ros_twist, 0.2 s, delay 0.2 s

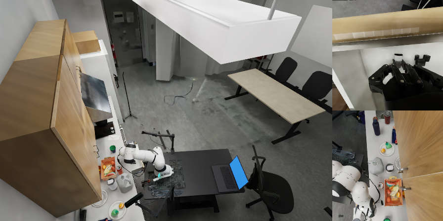R 374 -329 -136, -1 1 -100, -23 97 2, 27. Camera -3 1060 2001, -6 -74 -67, -100 8 0

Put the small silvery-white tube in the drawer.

twist: {linear: {x: 0.000, y: 0.000, z: 0.000}, angular: {x: 0.00, y: 0.00, z: 0.00}}
gripper: {position: 0.000}
